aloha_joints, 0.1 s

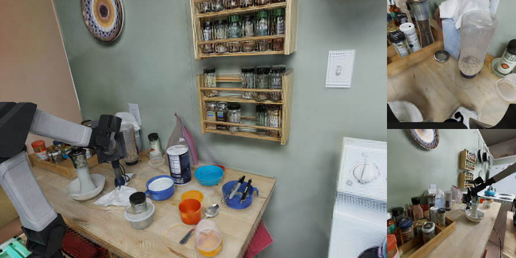R joints 10 84 47 1 -34 -23, 361 150 123, 55 67 -49, 77 -63 1, 54. Camera -158 -602 548, 77 53 -36, 54 -84 -9
[0.182, 1.471, 0.824, 0.017, -0.598, -0.394, 0.73]

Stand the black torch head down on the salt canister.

[0.191, 1.482, 0.834, 0.009, -0.582, -0.389, 0.73]
